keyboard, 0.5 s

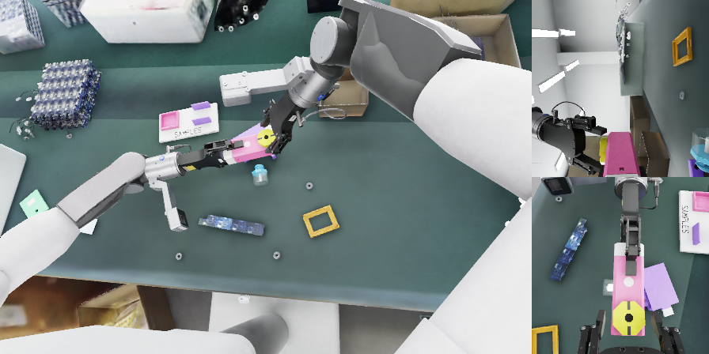R -101 570 301, -54 84 -8, -15 -1 99, 56. L -173 608 290, 99 -1 16, 1 100 1, 40. Camera 737, -17 92 34, 98 18 0

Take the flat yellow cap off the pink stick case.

R> x31 L> x12
